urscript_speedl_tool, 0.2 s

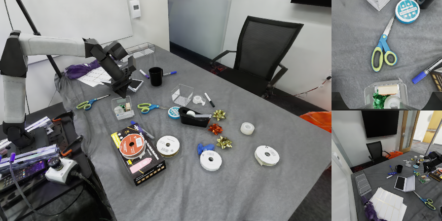R -237 473 656, 40 91 10, 18 4 -98, 46. Camera 608, -4 67 74, 100 5 0

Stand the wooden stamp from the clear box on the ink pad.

speedl(in_tool([-0.025, 0.033, 0.003, -0.09, 0.02, 0.02]), a=5)
rq_move(51)
